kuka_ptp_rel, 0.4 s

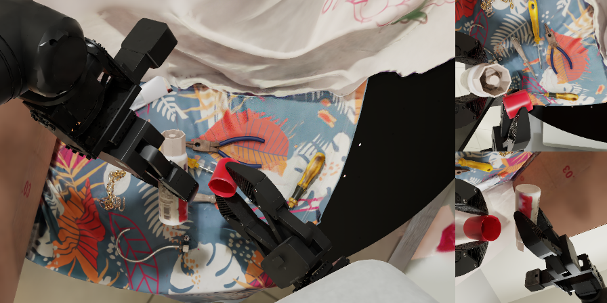R joints 27 -21 31 -116 61 -2 -17, 348 8 157, 87 49 7, 19 -47 86, 36. L joints 64 154 48 -90 132 60 -12, 341 75 161, -34 -35 -87, -58 -65 49, 37. Camera 150 47 1088, 24 -5 -97, -21 -98 0

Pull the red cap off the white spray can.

R: PTP_REL {A1 2.45, A2 -0.26, A3 0.03, A4 -2.44, A5 -13.74, A6 2.27, A7 7.20}
R: GRIP(25.3)
L: PTP_REL {A1 -0.89, A2 -5.87, A3 -2.07, A4 -10.40, A5 7.03, A6 -17.51, A7 19.92}
L: GRIP(25.5)
